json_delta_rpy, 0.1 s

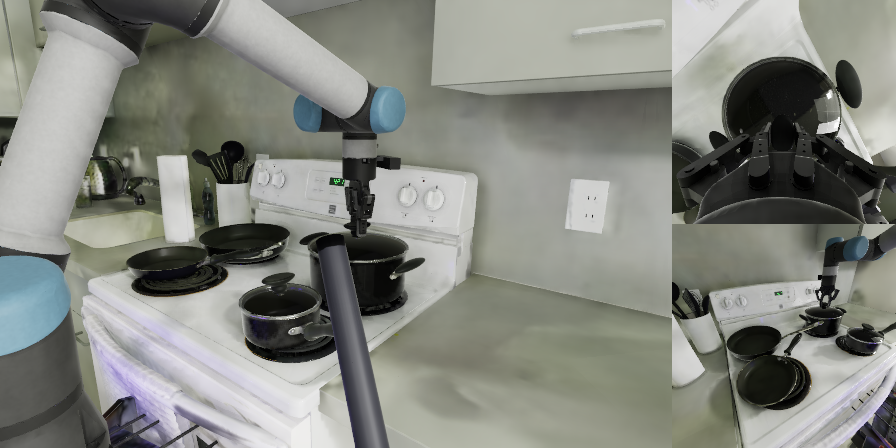R 647 26 156, -1 0 -100, -56 -83 1, 33. Camera -76 -496 378, 75 61 -24, 63 -78 0

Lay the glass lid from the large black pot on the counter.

{"arm": {"position": {"x": -0.2, "y": 0.0, "z": 5.9}, "grip": 0.00}}
